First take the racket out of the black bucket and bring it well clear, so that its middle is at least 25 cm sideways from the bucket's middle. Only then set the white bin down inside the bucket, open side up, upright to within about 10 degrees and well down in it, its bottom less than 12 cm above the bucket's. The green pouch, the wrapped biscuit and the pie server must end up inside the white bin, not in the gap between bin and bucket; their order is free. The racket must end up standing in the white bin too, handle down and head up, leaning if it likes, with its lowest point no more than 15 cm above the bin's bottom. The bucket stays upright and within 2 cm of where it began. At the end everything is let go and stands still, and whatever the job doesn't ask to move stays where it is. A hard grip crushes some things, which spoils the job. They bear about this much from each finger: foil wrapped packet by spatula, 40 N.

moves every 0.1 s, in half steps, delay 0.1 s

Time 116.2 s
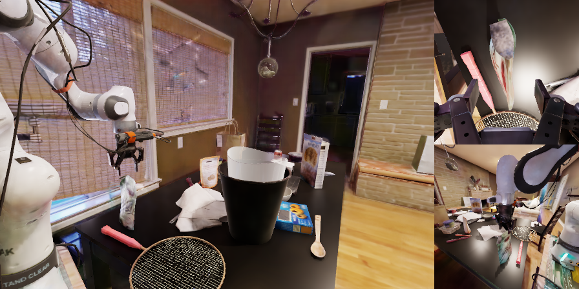C512 R407578459500600500572500570067e385459354

hold
hold
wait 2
R500530500
R500560500500498500500
R500586502
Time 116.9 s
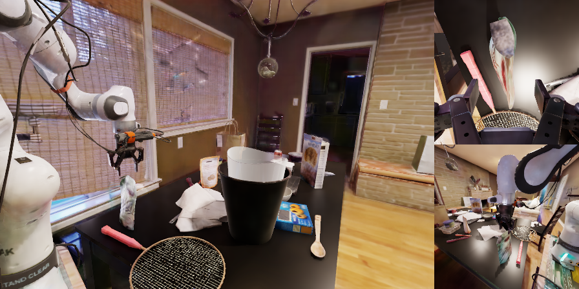C512 R408578458500600501572499569067e385459354

R501580504
R499566506
R501548510
R501530510498496498460
R503518510498496496460
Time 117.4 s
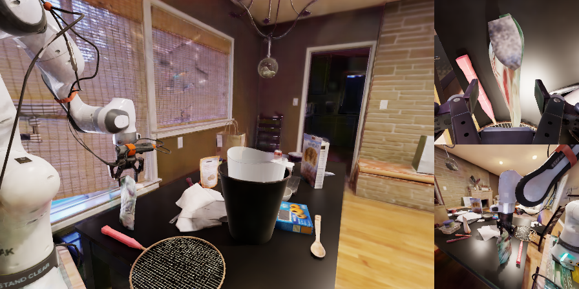C512 R407589457499600501572500569066e388459359

R503512508498496496460
R505508509498496496460
R505508509498498496460
R505508509498498496466
R503508510498498498476
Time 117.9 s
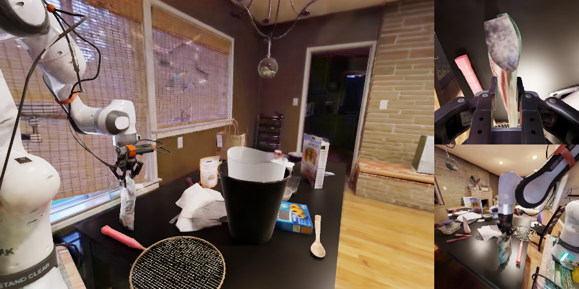C512 R407590457499600501572500570019e388459360

R501506510498498498486
R501506508498498500488
R501508504498500500489
R500506502498500502489
R500506500498502502490
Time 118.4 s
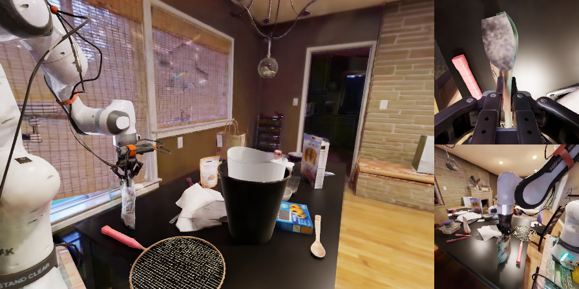C512 R407590459501600500571499571010e389459361

R502504498
R501502496
R501502496
R501500496
R513454494500506500491
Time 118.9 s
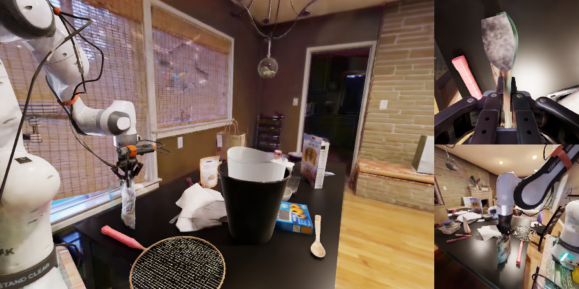C512 R407591459500600500571500570009e389459362

R525410493502512500491
R525410493502510500491
R515420494504506499491
R501444492
R493462491
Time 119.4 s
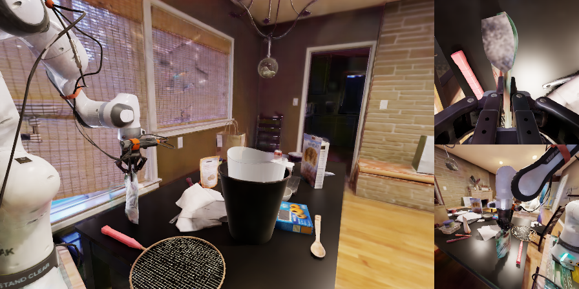C512 R412584459500600500574500567009e388459359

R491472491
R491474491
R491474493
R493478493
R495488495
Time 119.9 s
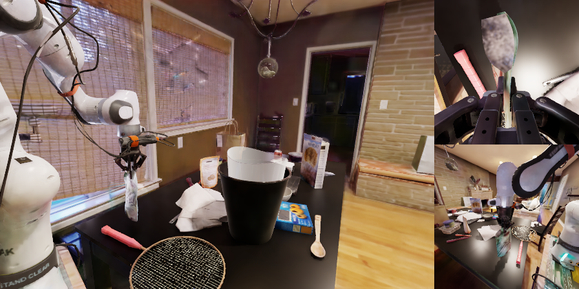C512 R411581459500600500575500566009e387459356

R496498497
R498506496
R498510496
R500508498
R500504502
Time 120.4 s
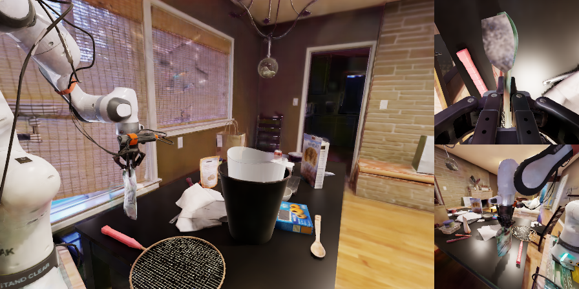C512 R411579458500600500574500567009e386459354

R501502506
R501502506
R501502506
R501502506
R501502506
R501502506
R501502504
hold
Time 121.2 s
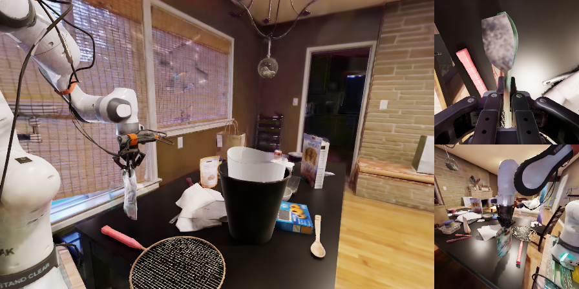C512 R411580458500600501574499567009e386459354

hold
hold
hold
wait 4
R528460498502512500491
R554422495504524499491
